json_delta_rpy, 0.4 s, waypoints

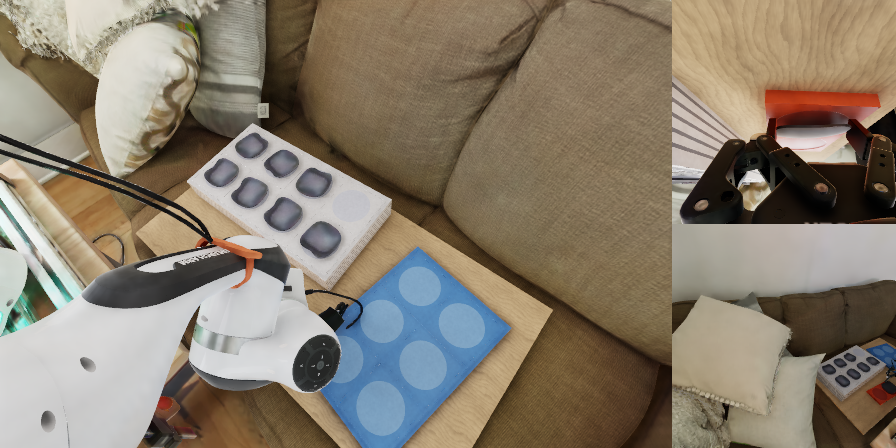R 272 -184 211, -1 71 -71, -100 -2 0, 72. Camera 278 -518 880, 30 42 -86, 70 -71 -11

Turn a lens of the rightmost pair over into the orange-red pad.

{"arm": {"position": {"x": -1.7, "y": -0.3, "z": 1.5}, "rotation": {"roll": -0.2, "pitch": 0.2, "yaw": 0.0}, "grip": 1.00}}
